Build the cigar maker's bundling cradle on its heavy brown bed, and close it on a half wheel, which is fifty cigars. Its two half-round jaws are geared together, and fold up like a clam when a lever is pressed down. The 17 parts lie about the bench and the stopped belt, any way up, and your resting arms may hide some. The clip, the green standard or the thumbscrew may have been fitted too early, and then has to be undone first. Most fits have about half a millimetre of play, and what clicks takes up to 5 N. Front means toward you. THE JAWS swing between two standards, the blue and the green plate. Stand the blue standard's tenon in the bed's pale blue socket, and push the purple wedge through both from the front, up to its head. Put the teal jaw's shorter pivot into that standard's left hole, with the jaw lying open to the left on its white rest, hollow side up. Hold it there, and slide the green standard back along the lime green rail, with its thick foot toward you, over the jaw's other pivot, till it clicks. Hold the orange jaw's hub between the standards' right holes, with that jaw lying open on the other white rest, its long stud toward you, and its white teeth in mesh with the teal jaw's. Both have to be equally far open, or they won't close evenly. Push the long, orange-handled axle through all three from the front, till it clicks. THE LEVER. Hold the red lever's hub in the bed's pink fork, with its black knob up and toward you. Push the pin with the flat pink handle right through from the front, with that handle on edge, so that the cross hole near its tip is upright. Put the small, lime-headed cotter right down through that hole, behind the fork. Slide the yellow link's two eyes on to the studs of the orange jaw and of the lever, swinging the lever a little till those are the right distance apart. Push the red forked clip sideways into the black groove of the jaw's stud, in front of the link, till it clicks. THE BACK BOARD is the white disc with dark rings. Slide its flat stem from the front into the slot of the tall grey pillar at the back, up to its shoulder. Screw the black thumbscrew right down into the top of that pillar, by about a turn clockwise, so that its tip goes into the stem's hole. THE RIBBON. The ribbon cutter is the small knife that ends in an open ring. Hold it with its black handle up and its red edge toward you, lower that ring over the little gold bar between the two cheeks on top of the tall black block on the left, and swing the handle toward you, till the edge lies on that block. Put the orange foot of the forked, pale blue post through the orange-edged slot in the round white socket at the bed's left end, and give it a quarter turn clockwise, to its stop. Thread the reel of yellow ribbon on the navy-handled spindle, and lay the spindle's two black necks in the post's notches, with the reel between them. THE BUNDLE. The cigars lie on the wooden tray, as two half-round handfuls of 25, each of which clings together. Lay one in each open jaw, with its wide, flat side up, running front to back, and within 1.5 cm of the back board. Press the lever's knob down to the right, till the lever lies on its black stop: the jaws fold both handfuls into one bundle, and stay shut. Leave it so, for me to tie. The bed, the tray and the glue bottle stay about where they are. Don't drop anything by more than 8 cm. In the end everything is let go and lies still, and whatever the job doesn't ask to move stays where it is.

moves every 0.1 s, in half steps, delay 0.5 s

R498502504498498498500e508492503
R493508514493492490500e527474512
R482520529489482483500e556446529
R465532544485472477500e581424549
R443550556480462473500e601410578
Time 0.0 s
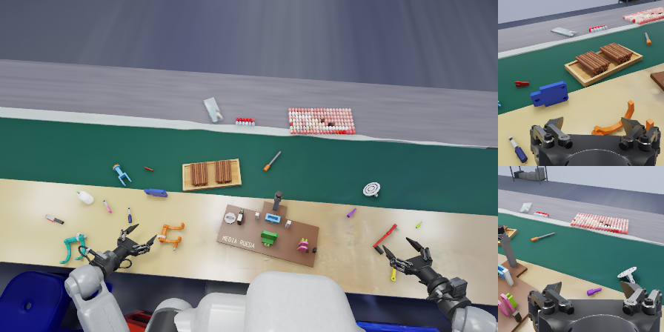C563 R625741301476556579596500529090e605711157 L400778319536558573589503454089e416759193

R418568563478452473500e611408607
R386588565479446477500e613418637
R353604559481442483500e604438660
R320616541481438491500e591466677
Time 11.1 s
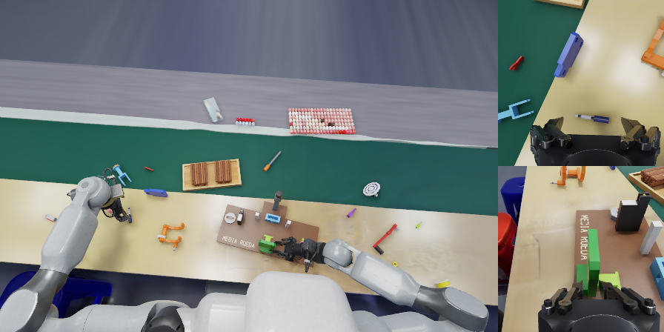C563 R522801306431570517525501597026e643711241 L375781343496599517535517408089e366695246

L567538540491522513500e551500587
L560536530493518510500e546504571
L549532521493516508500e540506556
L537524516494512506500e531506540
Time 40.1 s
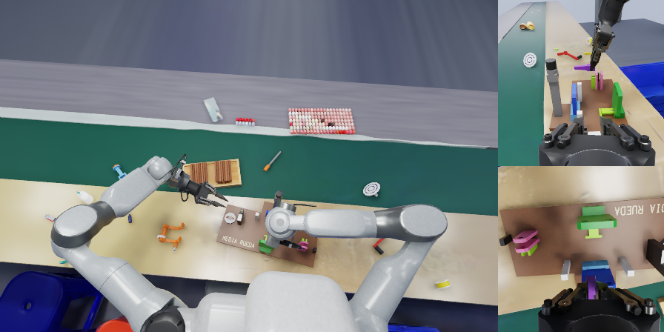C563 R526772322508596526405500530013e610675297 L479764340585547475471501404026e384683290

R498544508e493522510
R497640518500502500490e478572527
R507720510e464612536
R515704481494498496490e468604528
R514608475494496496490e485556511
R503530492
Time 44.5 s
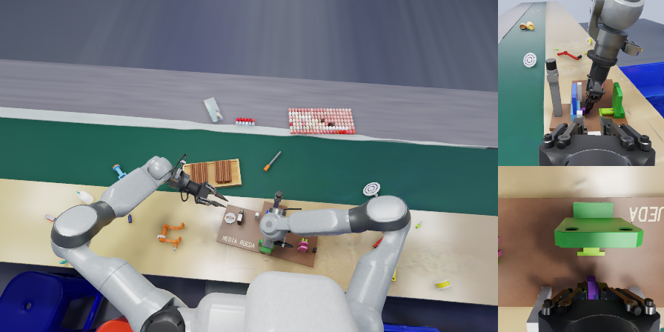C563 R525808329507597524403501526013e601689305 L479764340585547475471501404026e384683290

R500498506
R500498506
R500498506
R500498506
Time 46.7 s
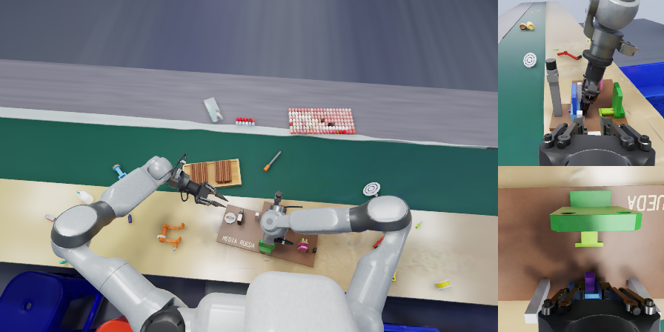C563 R525807332507597525404500527021e601689305 L479764340585547475471501404026e384683290

hold
hold
hold
L494502504500496498500e496504496
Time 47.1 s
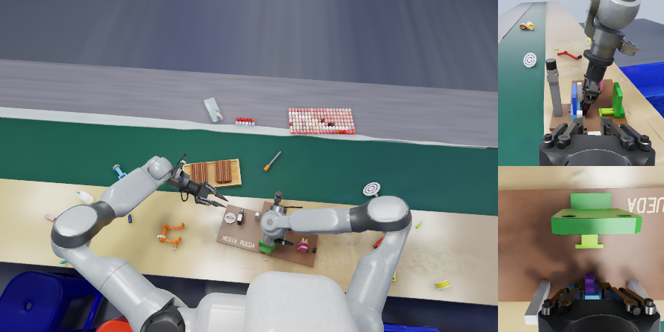C563 R525807331507597525404500526021e601689305 L479764340585547475471501404026e384683290

L479506517498486496500e485512481
L452512533494470496500e467522460
L421520549492454495500e454530435
L389528557492442495500e446536411
L351540555490430495500e443538389
L315548548488422497500e446534369
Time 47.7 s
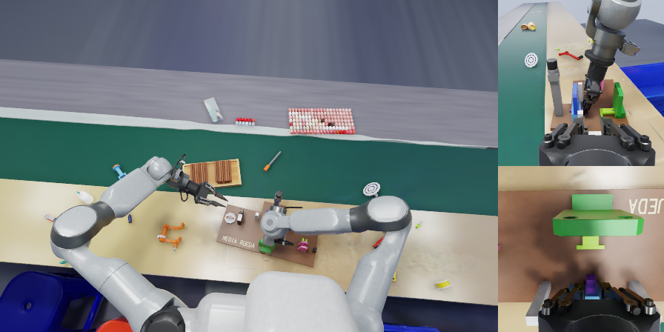C563 R525807331507597525404500526021e601689305 L478764341586546477474501404026e383684289

L275560526484416501500e455528354
L243562498482412503500e466520342
L217564459482410505500e482510333
L200562418481410511500e498496330
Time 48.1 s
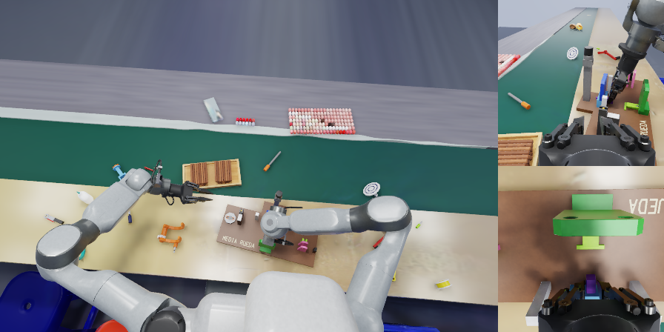C563 R525807331507597525404500526021e601689305 L460768351590543505508495400026e374690274

L200554376481412513500e514486333
L214538341481416515500e528474344
L234522316481422517500e539466357
L270504306481430517500e547462377
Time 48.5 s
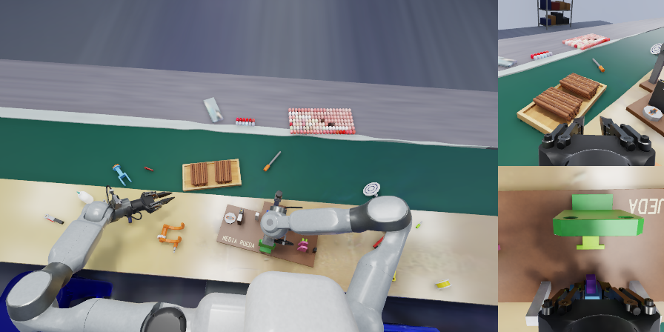C563 R525807331507597525404500526021e601689305 L413780354572546552564486424026e366695245

L308490309483440517500e548462397
L353482331487452515500e545466419
L398480370491464511500e535474444
L441486423494480506500e520484469
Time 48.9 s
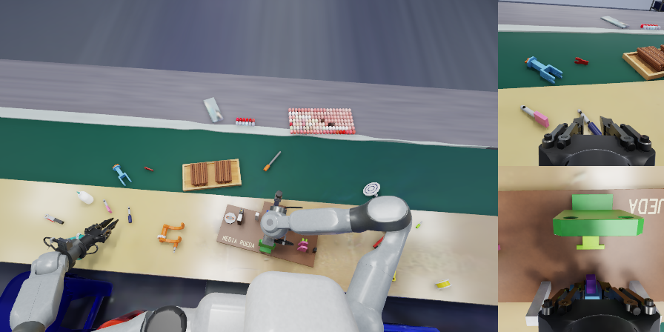C563 R525807331507597525404500526021e601689305 L353790328525561575597487478026e369692212

L478492473498492502500e507494490
L496498496
hold
hold
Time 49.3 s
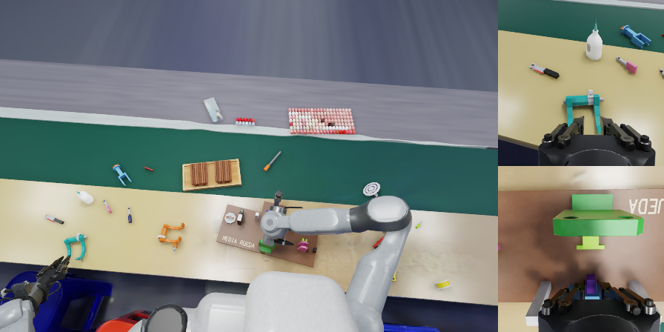C563 R525807331507597525404500526021e601689305 L317789291488570571598498519026e378685192

hold
L498522506e493512510
L495566518e476538532
L494596532e465556552
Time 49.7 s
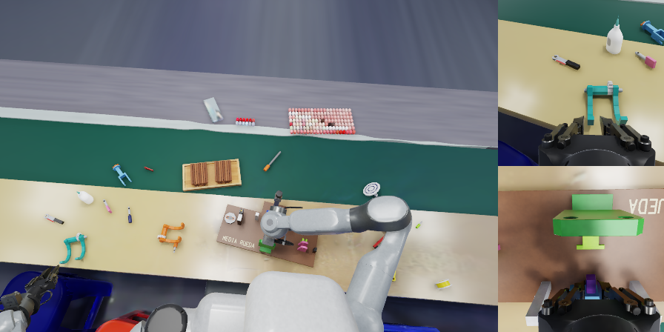C563 R525807331507597525404500526021e601689305 L312788285482571569597500525026e380684190

L494578528e471546548
L493536512e487522523
L494510498
L496502498
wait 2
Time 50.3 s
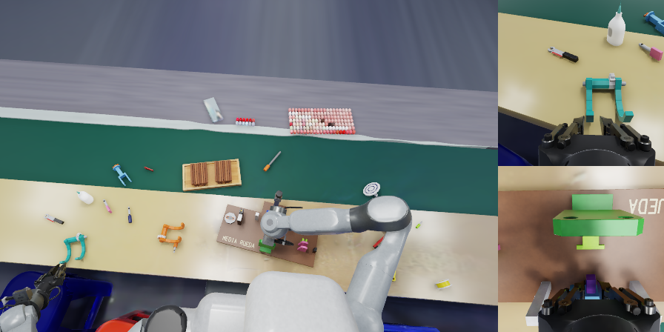C563 R525807331507597525404500526021e601689305 L312800290483570569597500525026e376689195

hold
hold
L498506506
L497512510
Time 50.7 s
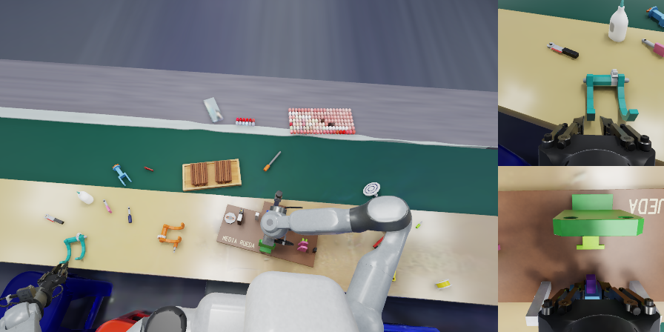C563 R525807331507597525404500526021e601689305 L311803290482571569597500525026e375692197

L495514512
L495514510
L495512508e500518502
L496510506e500518500
L496508506
L496508504
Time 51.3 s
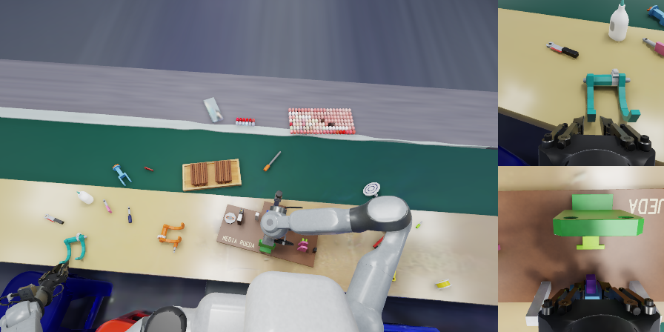C563 R525807331507597525404500526021e601689305 L310804292482571569597500525026e374693199

L498506508
L498506506
L498508506
L496508506
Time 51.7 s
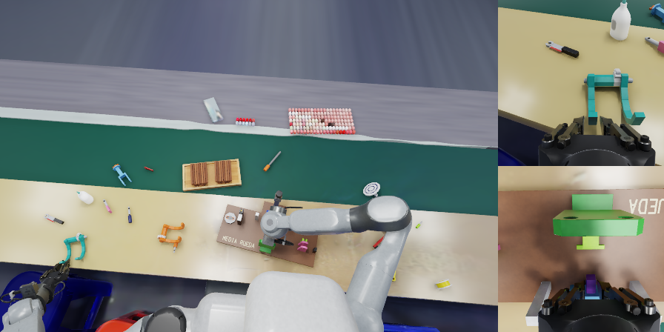C563 R525807331507597525404500526021e601689305 L310807293482571569597500525026e373696200

L497506508
L497506508
L496506506
L498506506
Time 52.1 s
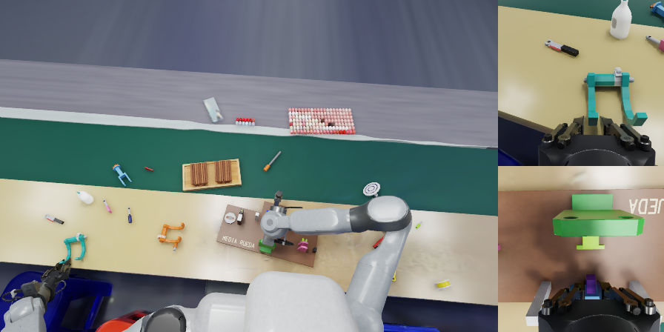C563 R525807331507597525404500526021e601689305 L309808295482571569597500525026e373697201

L498506506
L498506506
L498504504
hold
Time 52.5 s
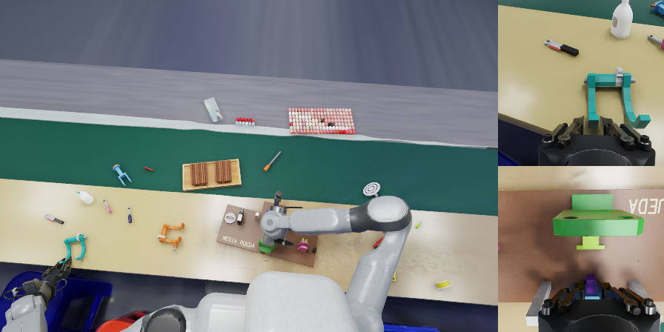C563 R525807331507597525404500526021e601689305 L309810296482571569597500525026e372698203

hold
hold
hold
L498500500502500500473
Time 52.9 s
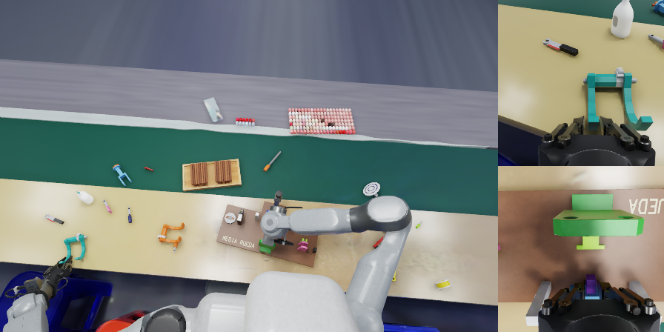C563 R525807331507597525404500526021e601689305 L309811297482571569597500525026e372699204

L498500500502500500473
L500500498500500500483
L500500498500500500489
L500500500500500500489
L500500500500500500489
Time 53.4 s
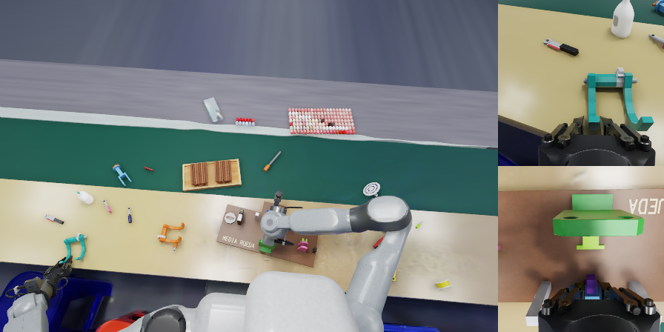C563 R525807331507597525404500526021e601689305 L309811297482570569597500525021e372699205

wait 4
R498476492498502502500
R497454486498504502500
R499448484495516510500
R503458482491526519500
R507470484489530523500
R507476486489532523500
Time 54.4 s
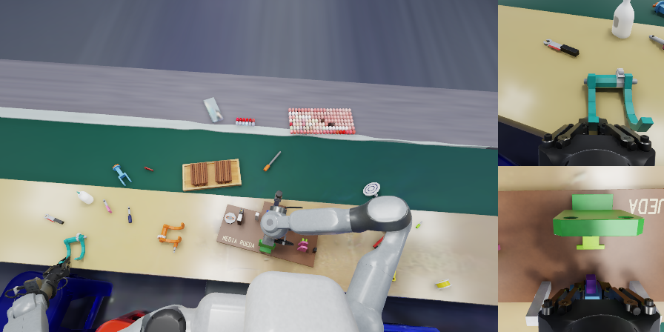C563 R525807330507597524404501526021e602689305 L308811297482570569597500525012e372699205

R509482483489532521500
R509486481487530521500
R509486481487530523500
R509486483489532523500
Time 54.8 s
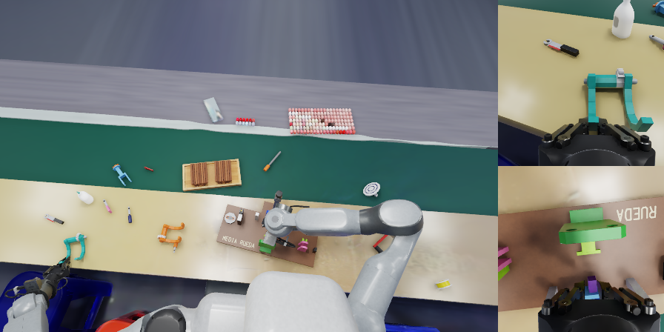C563 R525799326502598519407495537021e608687301 L308811297482570569597500525012e372699205

R511486483487532521500
R511486481487532521500
R509486485489532521500
R509488481487532521500
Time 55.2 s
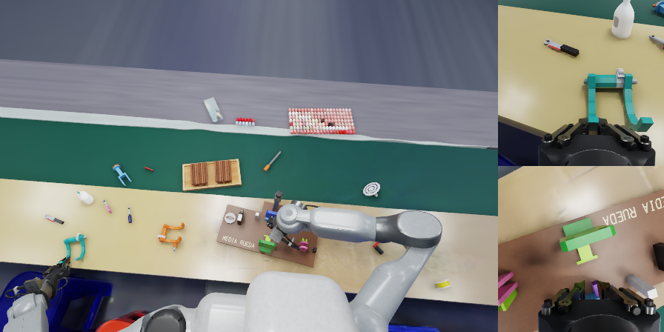C563 R525796322492599512417487554021e617689294 L308811297482570569597500525012e372699205

R511488483487532521500
R511488483487532521500
R511488483487532521500
R511488483489532521500
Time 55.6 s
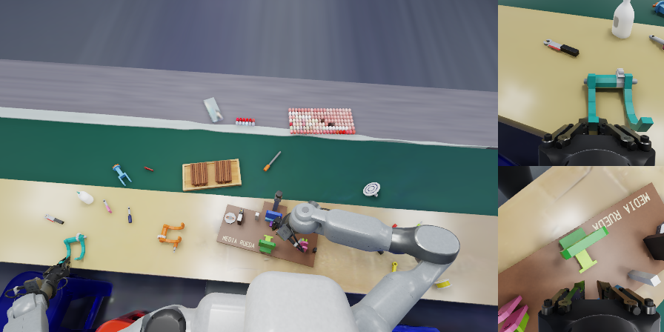C563 R526793318478597506435480573021e628693282 L308811297482570569597500525012e372699205

R513488483489532521500
R513488481487530521500
R513488483487530521500
R513488483487532519500
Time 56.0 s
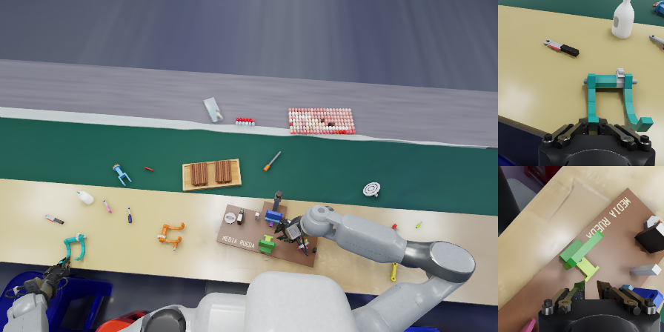C563 R527790314465593503455480587021e635697271 L308811297482570569597500525012e372699205

R513488483487532519500
R511488483487532521500
R511490483487532521500
R513492481487530519500
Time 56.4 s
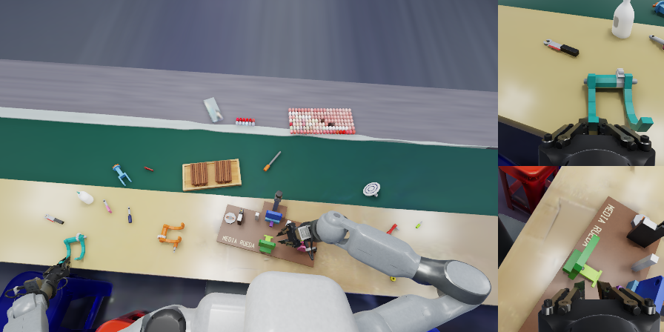C563 R528788311452588504477482596021e641698258 L308811297482570569597500525012e372699205

R511494481487530519500
R509496481489530519500
R509498487493520510500
R503506492494510504500
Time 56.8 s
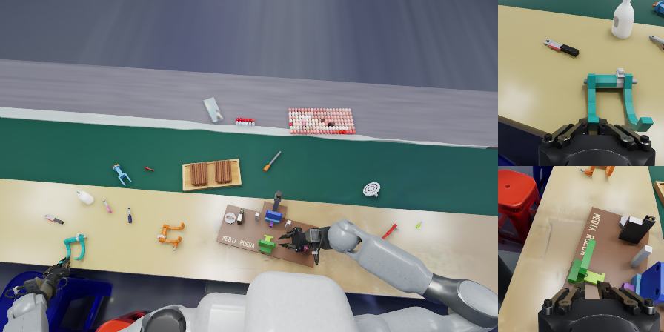C563 R529785308441580508500489599021e644698245 L308811297482570569597500525012e372699205

R496506500496506504500
R494508498496506504500
R494508500498506504500
R492508500498504504500
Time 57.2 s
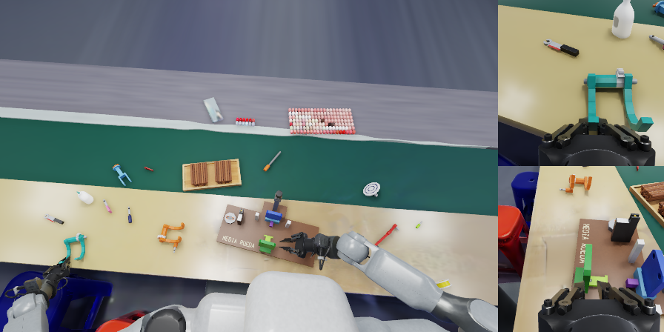C563 R530783305433573515519497598021e646697234 L308811297482570569597500525012e372699205

R492510498496504502500
R496506500
hold
hold
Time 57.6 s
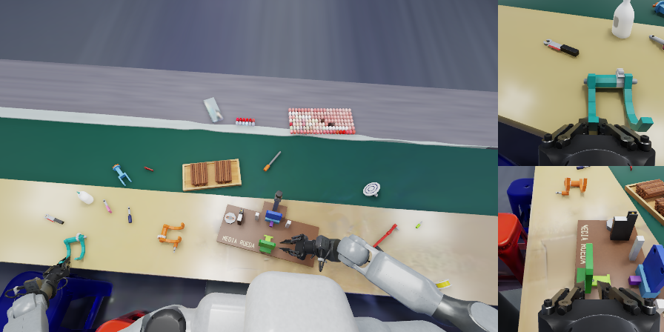C563 R530784304432571517524500597021e646697233 L308811297482570569597500525012e372699205

hold
R488514505
R478524507
R474526504
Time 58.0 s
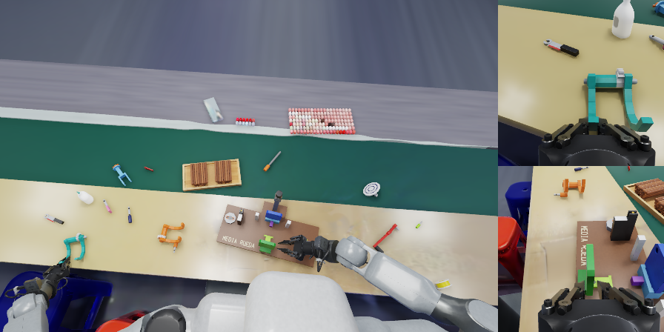C563 R528785304431571517525502597021e646697234 L308811297482570569597500525012e372699205

R484516501
R488514501
R488512503
R486512501
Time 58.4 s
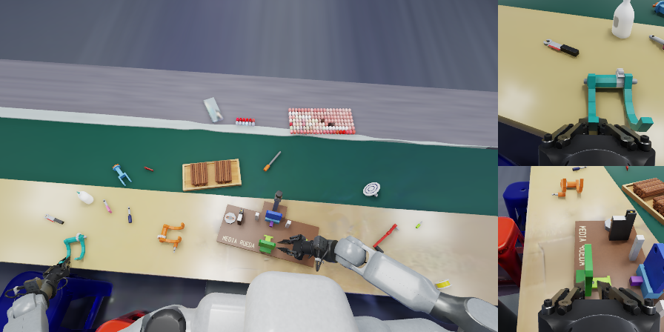C563 R527787305431571518526501597021e646698236 L308811297482570569597500525012e372699205

R488510501
R492510500
R494506500
R494506502
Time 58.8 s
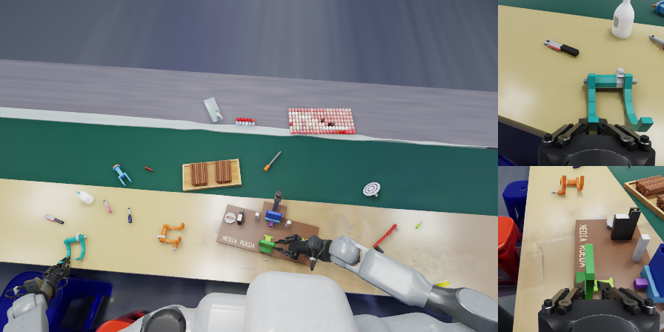C563 R524790306431571517526502597021e645700241 L308811297482570569597500525012e372699205

R494508502
R494508502
R496504500
hold
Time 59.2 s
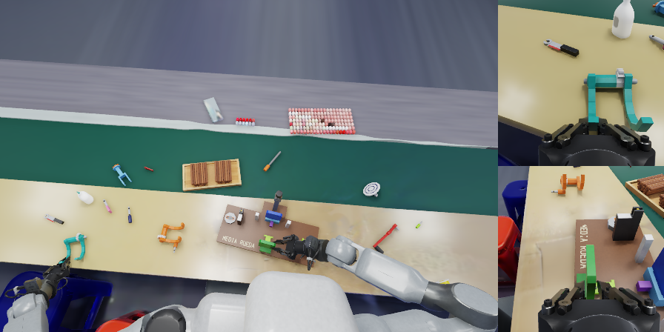C563 R522792306431571517526502597021e644701244 L308811297482570569597500525012e372699205

hold
hold
R500502500500500500479
R500502500500500500479
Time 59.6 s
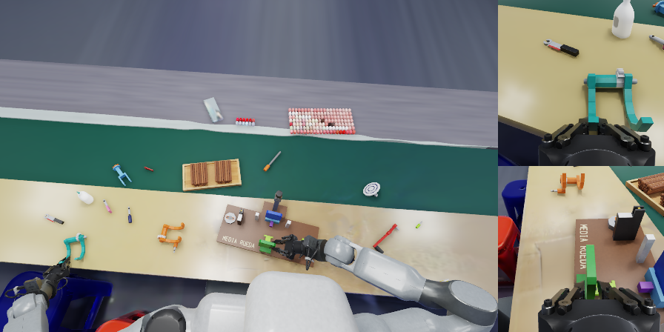C563 R521793306431571517526502597021e644702246 L308811297482570569597500525012e372699205

R500500500500500500488
R500500500500500500489
R500500500500500500489
R500500500500500500489
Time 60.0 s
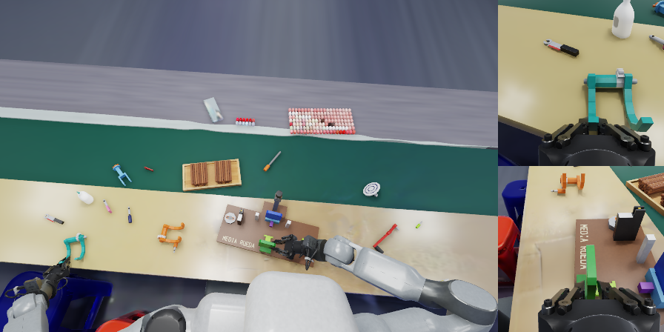C563 R521793306431571517526502597017e644702246 L308811297482570569597500525012e372699205

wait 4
L515492511500504498490e502496496
L551466541502514496490e505490488
L589430573506526496490e509482477
L608402590508532496490e510476475
L599400578506532500490e509476477
L567426552504522502490e507482484
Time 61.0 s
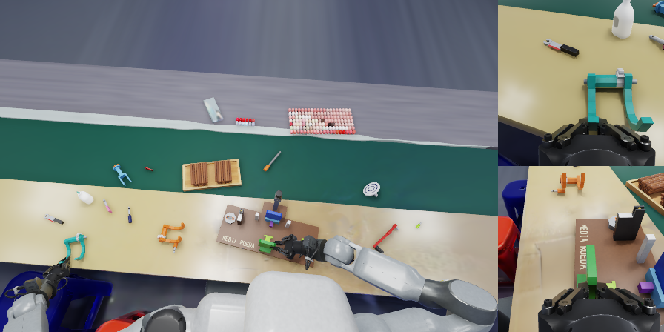C563 R521794306431571517526502597012e644702246 L309811297483570569597500525012e372698204

L532466524502510502490e503492492
L510492505
hold
hold
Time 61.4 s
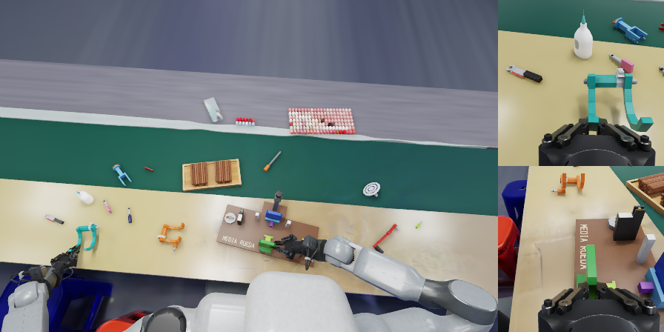C563 R521794306431571517526502597012e644702246 L325798309496570572600497508012e373696201

hold
L509498511500502498490e496502506
L534500538502510498490e489504521
L573502578504520496490e481508545
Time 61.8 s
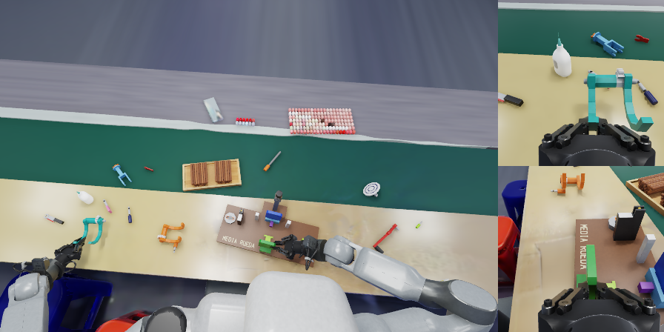C563 R521794306431571517526502597012e644702246 L331791314501569573600498501012e374694199

L617504611504532494490e472510570
L656500633506542494490e469512590
L691494644508548494490e471510608
L723488641506556494490e474506626
L750480629506562496490e483500641
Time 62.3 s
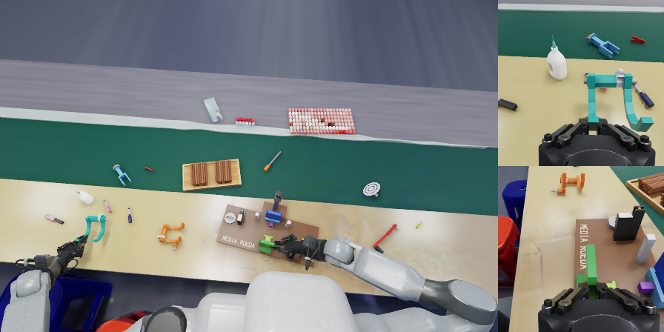C563 R521794306431571517526502597012e644702246 L333791316503569573600497499012e373694200

L767470608508566496490e493492651
L777468577506568498490e508482656
L779468545504570500490e522476659
L771464513504570504490e538464656
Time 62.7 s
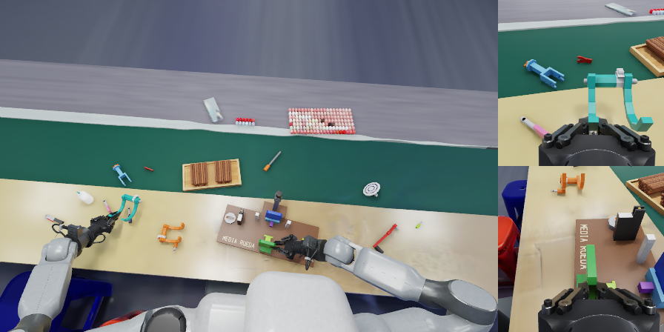C563 R521794306431571517526502597012e644702246 L368791344529565570594494467012e367696221

L756468484504568506490e553456649
L732474454502568508490e565450638
L702482433503566512490e576446626
L672488423503560514490e581444609
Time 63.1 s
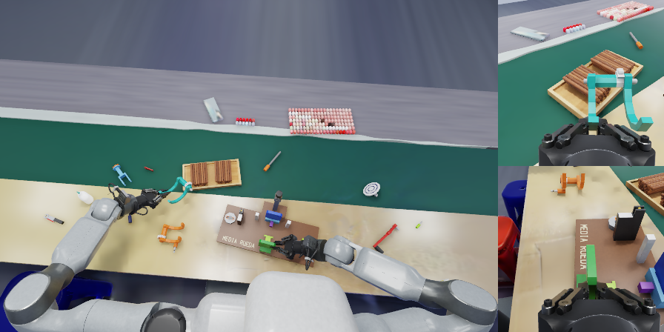C563 R521794306431571517526502597012e644702246 L422786364559562552569494428012e367694251

L641494415501554514490e584444593
L611500415501548512490e581448575
L581504423501540512490e574454558
L556508434501532512490e561462542
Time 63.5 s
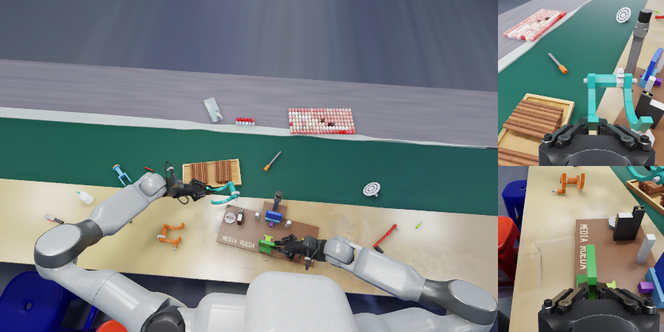C563 R521794306431571517526502597012e644702246 L472780360574564520528499404012e378685281

L537506452501524510490e546472529
L520504471500514506490e527484516
L505502490e510492505
hold
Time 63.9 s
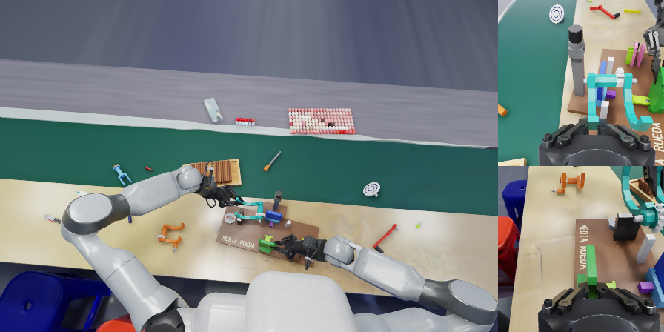C563 R521794306431571517526502597012e644702246 L499779344570571494491501400012e394675299

hold
hold
hold
L500508502
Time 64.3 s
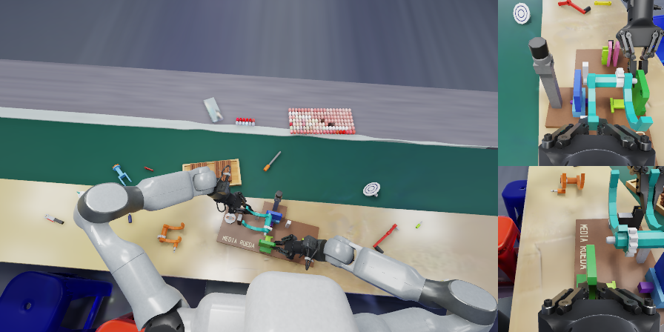C563 R521794306431571517526502597012e644702246 L506780335565575485477500403012e402670305

L500516502
L498520502
L498518502
L500516504
L500516504
L498512502
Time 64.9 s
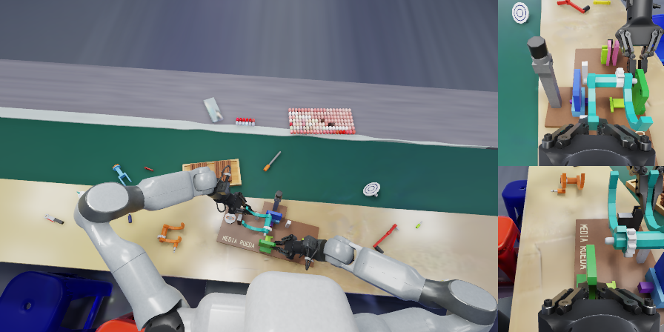C563 R521794306431571517526502597012e644702246 L506781335565575485477501403012e403670305

L498510502
L500510502
L500512502
L498510500
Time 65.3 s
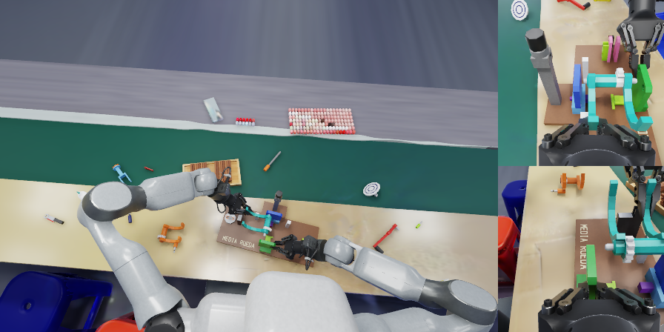C563 R521794306431571517526502597012e644702246 L506784336565575485477500403012e404672306

L498508502
L498506502
L500504504
L500502506
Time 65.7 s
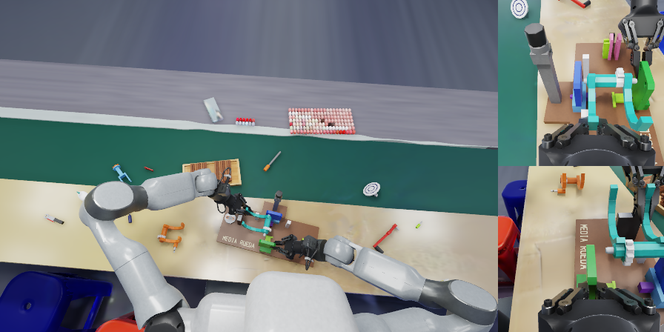C563 R521794306431571517526502597012e644702246 L506786336565575485477500403012e404673307

L502502506
L502500506
L502500504
L502500506
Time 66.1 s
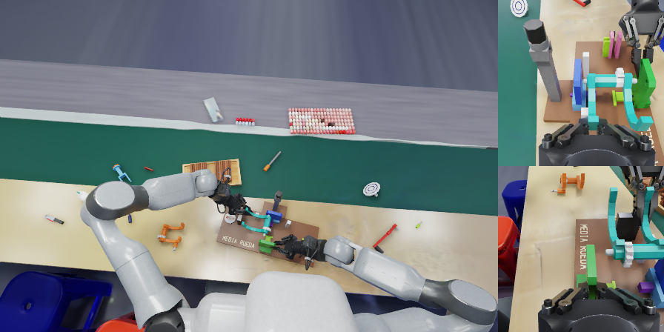C563 R521794306431571517526502597012e644702246 L505787336564575485477500403012e404673308

L502500506
L504500506
L504500508500500498490
L505502510500500496490
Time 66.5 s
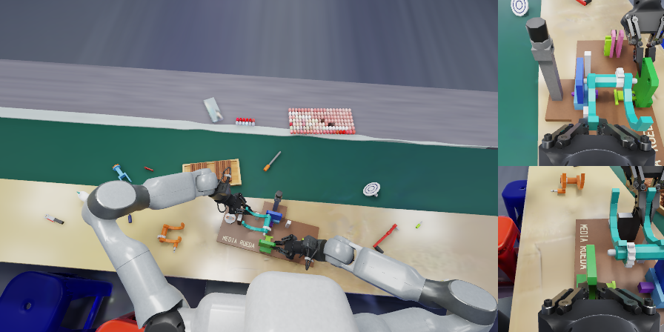C563 R521794306431571517526502597012e644702246 L505787337564575485477500403012e405674308

L502502508
hold
hold
hold
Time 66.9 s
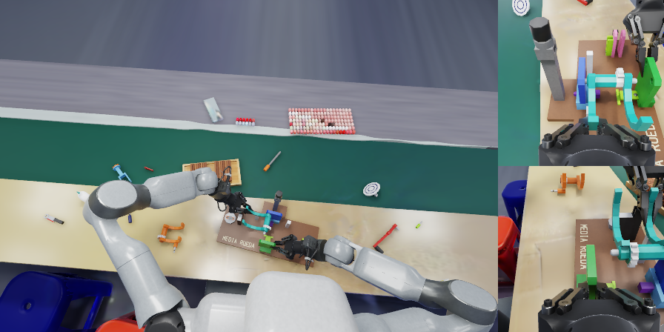C563 R521794306431571517526502597012e644702246 L506787338564575485477501403012e406674308

hold
L500500500
R502498498 L500500498
R502498502
